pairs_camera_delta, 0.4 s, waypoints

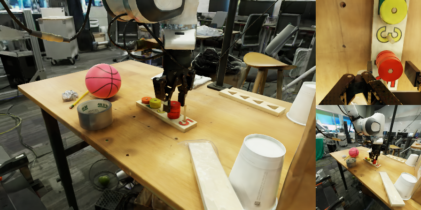R 45 2 581, -2 90 44, 73 -29 62, 51. Camera 305, 2 -90 -44

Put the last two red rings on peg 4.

position x=-11 y=-70 z=-24 rotation rx=-0.6 ry=-0.4 rz=+0.9 grip=+29
